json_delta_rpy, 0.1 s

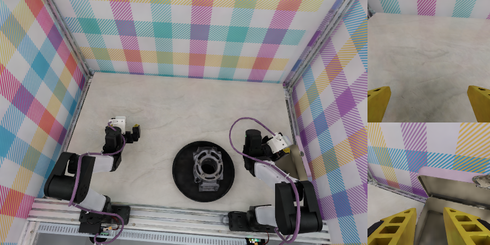R 293 -425 148, 37 -91 -20, -92 -39 2, 31. L 382 278 71, 89 2 -46, 4 -100 3, 93. Camera -90 -10 1000, 48 1 -88, 5 -100 1

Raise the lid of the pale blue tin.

{"right": {"position": {"x": 3.0, "y": -6.9, "z": 0.6}, "rotation": {"roll": 0.3, "pitch": -0.1, "yaw": -2.2}, "grip": 0.32}}
